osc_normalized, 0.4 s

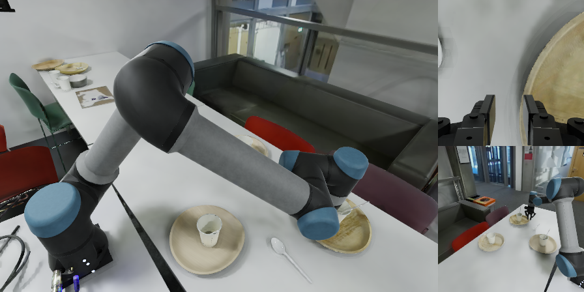R 607 -350 95, 3 10 -100, 100 9 3, 22. Camera 87 -523 735, 49 63 -60, 80 -60 3

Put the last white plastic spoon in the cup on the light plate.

[-0.436, -0.061, -0.157, 0.615, 0.075, -0.122, 0.47]
